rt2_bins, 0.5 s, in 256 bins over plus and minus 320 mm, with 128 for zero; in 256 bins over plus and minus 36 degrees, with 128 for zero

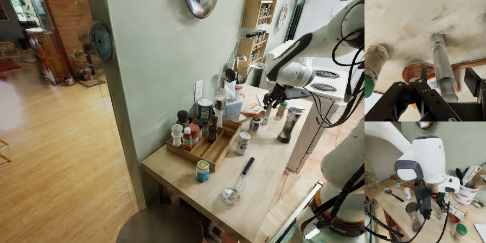R 454 -362 119, 24 -8 -97, 36 93 2, 55. Camera 37 566 629, 66 -49 -57, -59 -81 0

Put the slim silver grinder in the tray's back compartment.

0 128 128 128 127 129 129 254
